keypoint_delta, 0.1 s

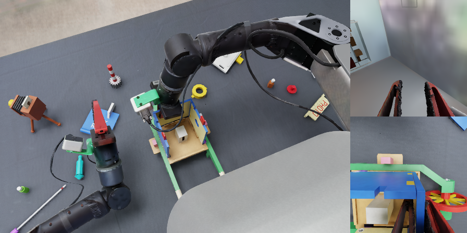R -34 618 287, -25 96 -11, -38 1 92, 6. L -182 515 258, -14 -63 77, 35 -76 -55, 23. Camera 783, 0 91 41, 100 0 0

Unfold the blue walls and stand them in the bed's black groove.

R502499505500500506505500496 L500500500502497498499503503
